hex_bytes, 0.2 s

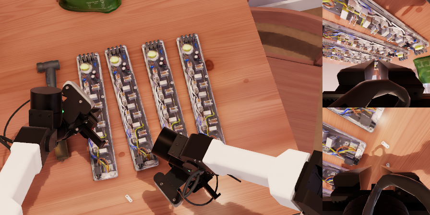R 65 1063 186, -3 100 -1, 64 1 -77, 19. L -153 1006 323, 47 74 47, -71 1 70, 7. Camera 1113, 0 95 32, 100 0 0

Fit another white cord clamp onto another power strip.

8018428667CC83A78DC72800800800800800800ED6
